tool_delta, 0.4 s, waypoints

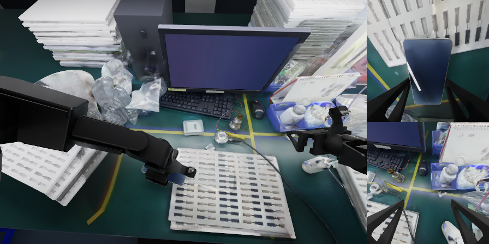R 405 451 215, -8 70 71, 99 0 12, 99. L -68 538 115, 0 100 0, -32 0 -95, 69. Base. Camera 606, 0 87 50, 100 1 0

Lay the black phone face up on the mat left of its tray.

R500499500501500500501 L425521511500500500459 B500500502
